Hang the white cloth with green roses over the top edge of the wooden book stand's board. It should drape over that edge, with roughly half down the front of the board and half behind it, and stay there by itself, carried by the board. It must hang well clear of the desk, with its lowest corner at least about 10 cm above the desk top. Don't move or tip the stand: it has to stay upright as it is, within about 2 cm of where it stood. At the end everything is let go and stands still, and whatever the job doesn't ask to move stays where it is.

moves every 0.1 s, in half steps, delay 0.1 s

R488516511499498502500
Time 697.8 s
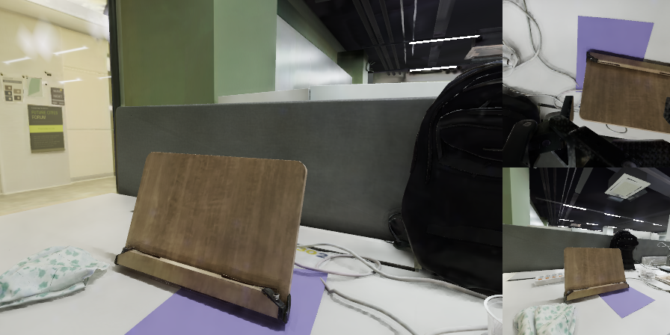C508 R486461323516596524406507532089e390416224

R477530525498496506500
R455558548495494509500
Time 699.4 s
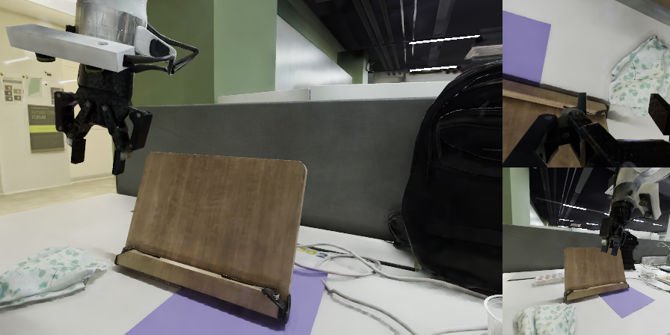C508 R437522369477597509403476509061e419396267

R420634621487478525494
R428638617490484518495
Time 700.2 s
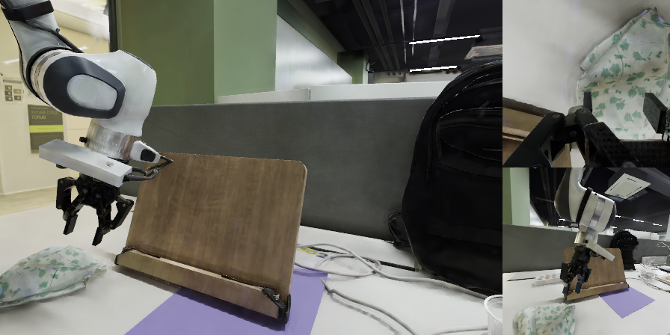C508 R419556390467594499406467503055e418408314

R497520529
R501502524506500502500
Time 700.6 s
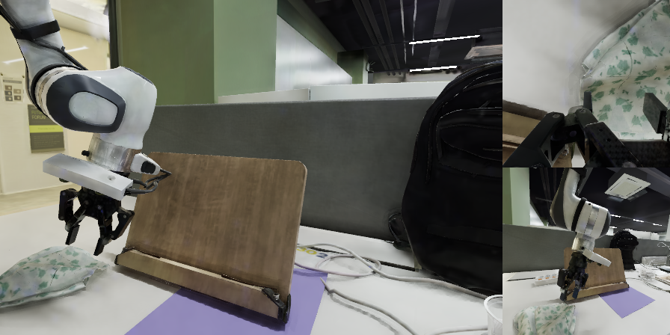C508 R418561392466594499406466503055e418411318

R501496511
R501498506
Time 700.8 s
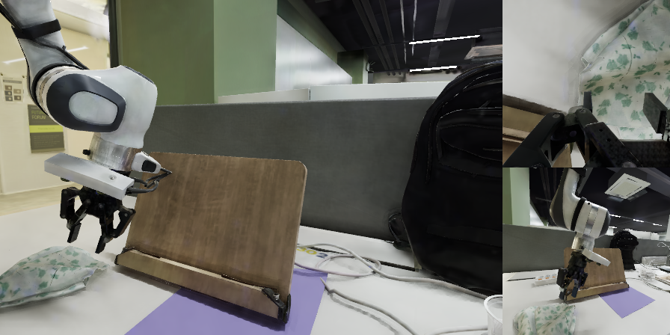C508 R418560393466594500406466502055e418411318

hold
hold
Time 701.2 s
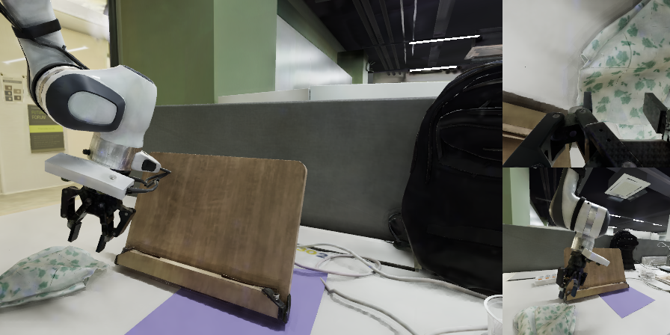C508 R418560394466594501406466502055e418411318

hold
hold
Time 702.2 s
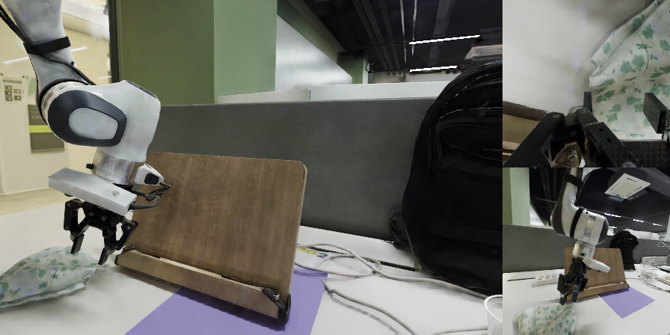C508 R419568394466594501406465503055e419415324

R503544513
R503534513
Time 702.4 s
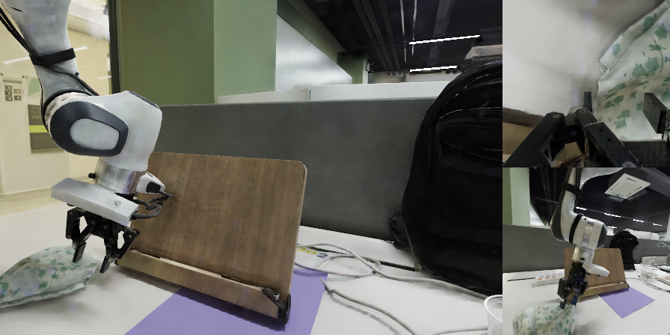C508 R419572394466594501406465503055e420418327

R502526510
R504518508
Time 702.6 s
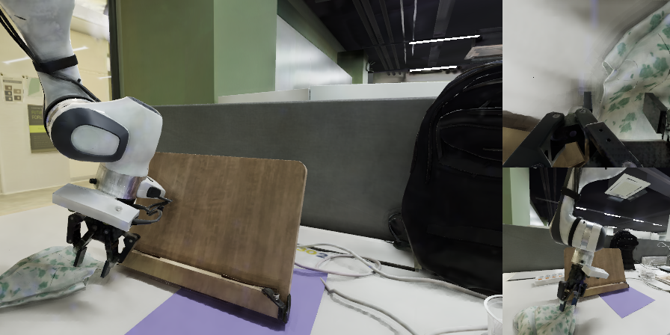C508 R419574395465594501406465503055e420419328

R502512507
R502506507
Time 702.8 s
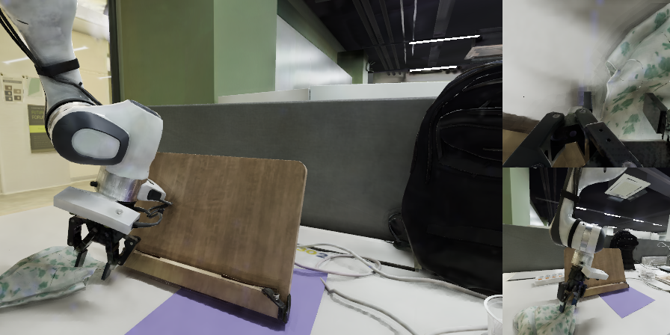C508 R419575395465594501406465503055e420420329

R502504504
R502504504
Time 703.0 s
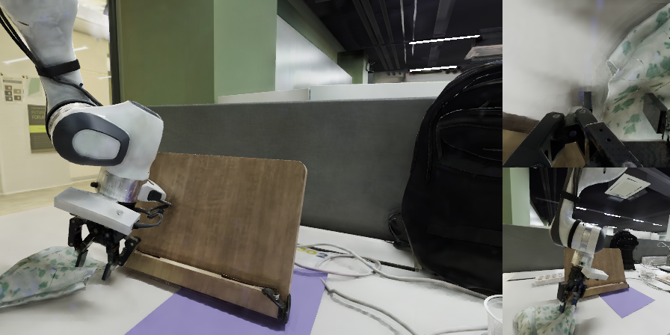C508 R419575395465594501406465503055e420420329

R502504501
R502504501
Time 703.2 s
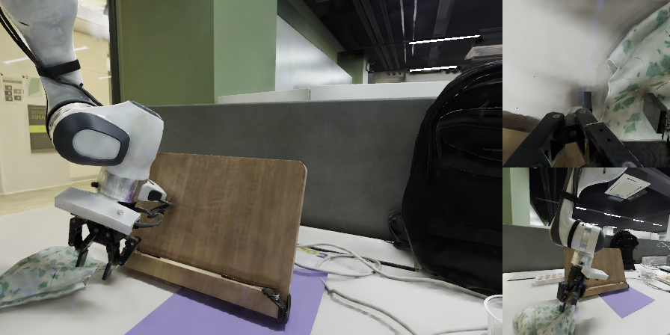C508 R420575395465594501406465503055e420420329

hold
hold
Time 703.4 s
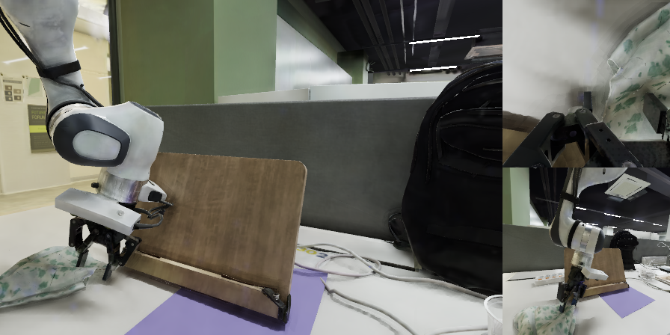C508 R420576396466594501406466503055e420421329

hold
R500498500501502498460
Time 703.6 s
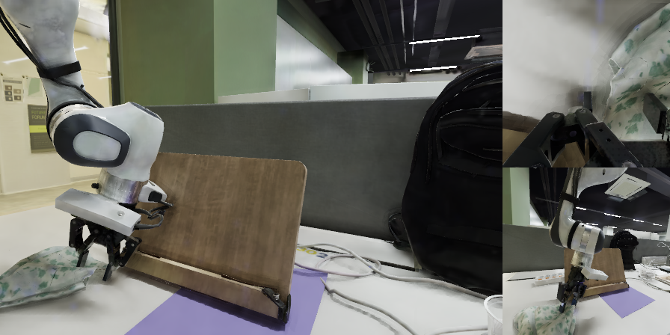C508 R420576396466594501406466503055e420421330

R500498500500502500460
R498498499500500500460
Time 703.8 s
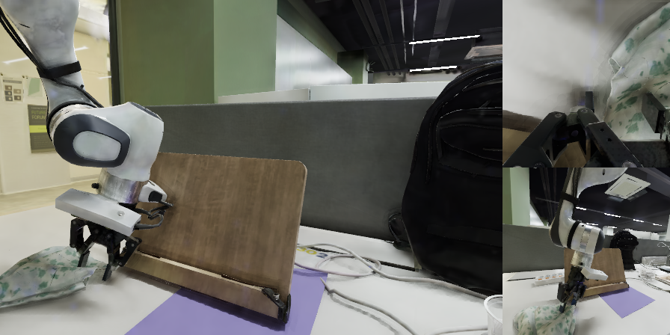C508 R420576396466594502406466503048e420421330

R498500496498500499460
R494500495498500499468
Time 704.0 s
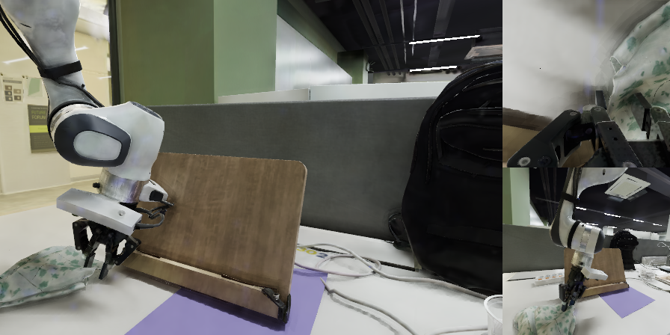C508 R421576396466594502406466504022e420421330

R492502494498500499478
R494500495498500499488
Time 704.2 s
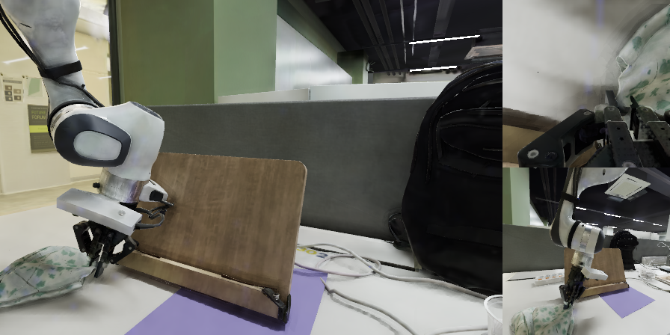C508 R420576396466594502406466503012e420421330

R497500495498500499490
R499500494498500499490
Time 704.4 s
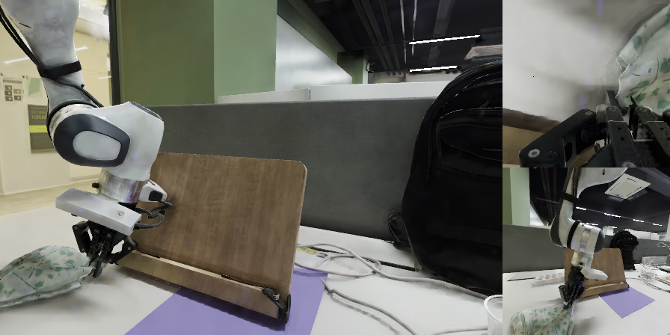C508 R420576396466594502406466503010e420421330

R499500494498500499490
R499500494
R501500496
R501500496
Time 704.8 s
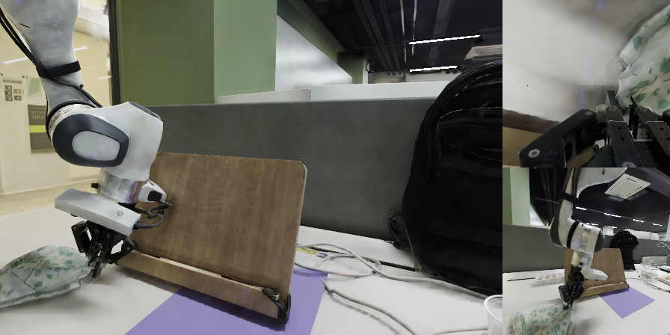C508 R419576396466594502406466503010e420421330

R501500496
R501500496
R501500496
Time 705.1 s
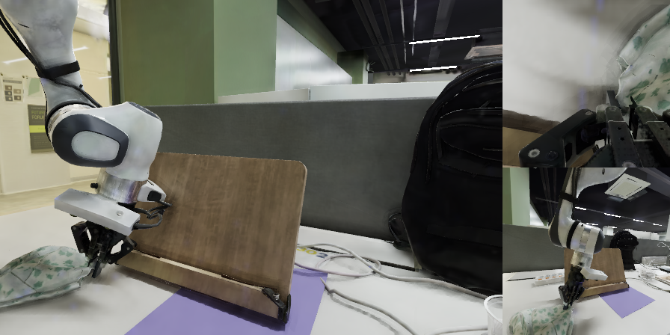C508 R419576396466594502406466503010e420421330

R501500496
R501500496
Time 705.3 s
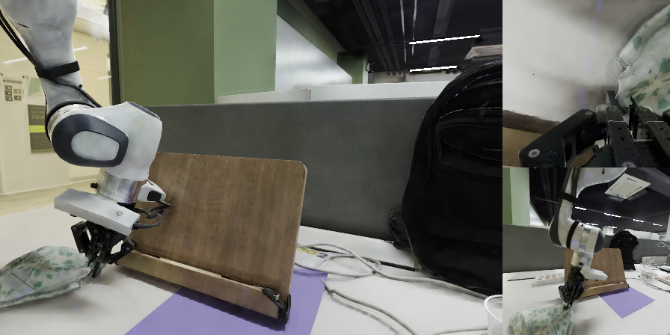C508 R419576396466594502406466503010e420421330

R501500496
R501500496
R501500496
R501500496
R501500496
R494484498
R487468497
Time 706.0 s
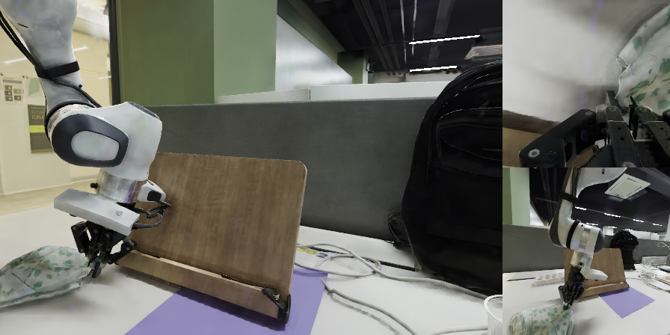C508 R419576396466594502406466503010e420421329

R470438499500496500490
R456410503502494501490
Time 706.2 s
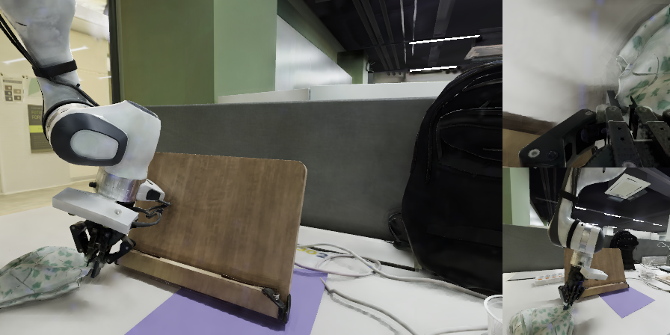C508 R419575395467594501406467503010e419420329

R440378510502492504490
R431356511502492504490
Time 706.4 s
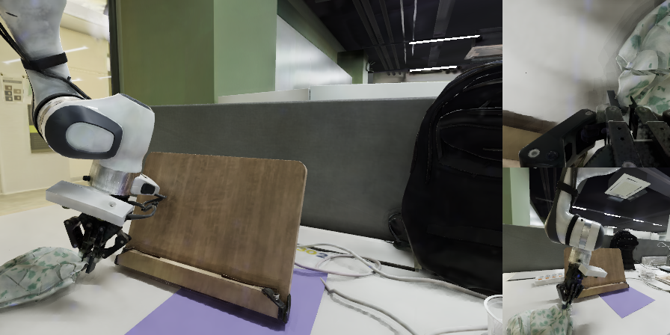C508 R416571395468595500405468502010e418417326

R430346509502492504490
R432342506502494504490
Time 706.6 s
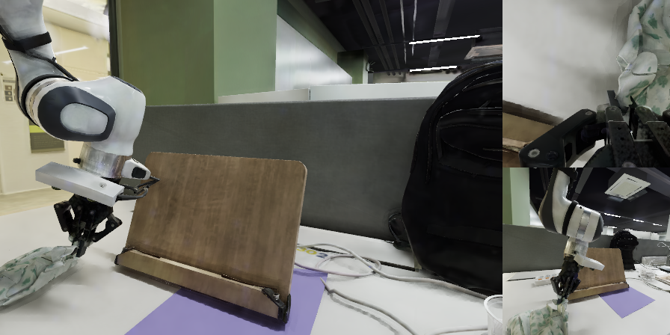C508 R410560396468595499405468499010e415411319

R438342503502494504490
R443344502502494504490
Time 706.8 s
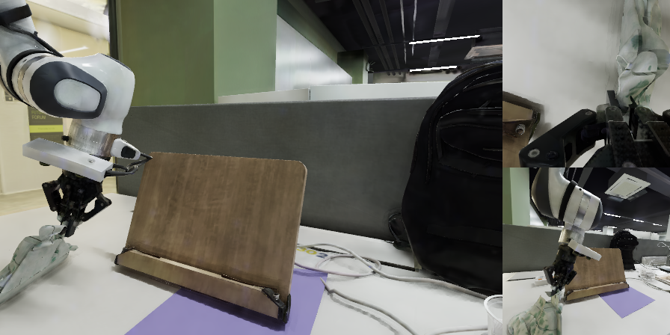C508 R405549396468595498405468497010e414407312

R473346498502488504490
R498348496502482504490
